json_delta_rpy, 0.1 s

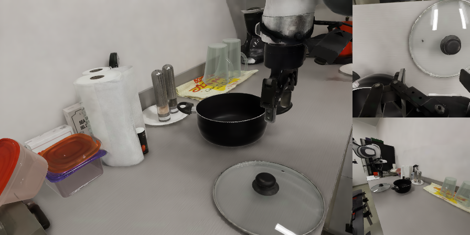R 396 92 183, 2 -2 -100, 5 100 -2, 84. Camera 248 590 436, 61 -66 -44, -77 -63 -13

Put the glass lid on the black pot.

{"arm": {"position": {"x": -2.0, "y": 9.6, "z": -14.0}, "rotation": {"roll": 0.0, "pitch": 0.1, "yaw": 0.1}}}
